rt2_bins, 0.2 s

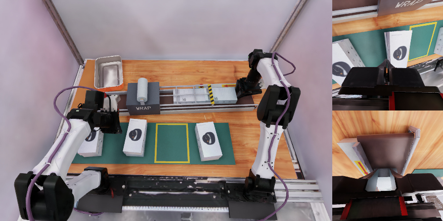R 470 -316 53, 2 -5 -100, -100 -6 -1, 36. L 218 249 109, 38 -30 -87, -12 -96 27, 3. Camera -111 20 855, 50 4 -86, 5 -100 -2

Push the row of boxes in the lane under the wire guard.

0 125 151 127 128 131 127 147 128 128 128 128 128 128 249
